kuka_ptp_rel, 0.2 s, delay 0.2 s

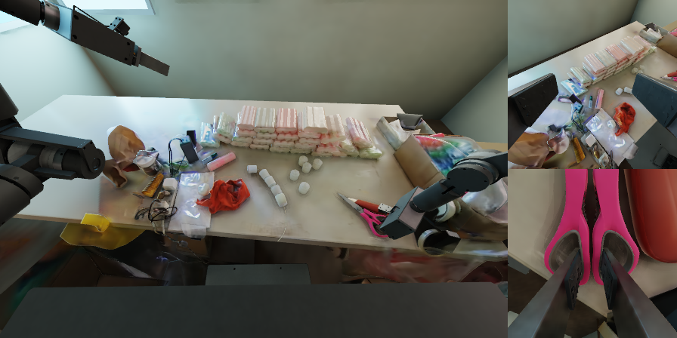R joints 27 52 92 103 -65 20 -11, 343 -446 18, 0 0 -100, 66 -76 0, 19. L joints -166 -87 106 -94 -44 112 -6, 618 256 450, 58 -49 -65, -65 -76 0, 86. Torso joints 496. Base. Head 0 52. Camera 150 1 613, 61 1 -79, -1 -100 -2

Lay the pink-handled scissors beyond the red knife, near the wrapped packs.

R: PTP_REL {A1 2.32, A2 -0.83, A3 0.35, A4 0.59, A5 0.21, A6 2.29, A7 -0.77}
R: GRIP(11.6)
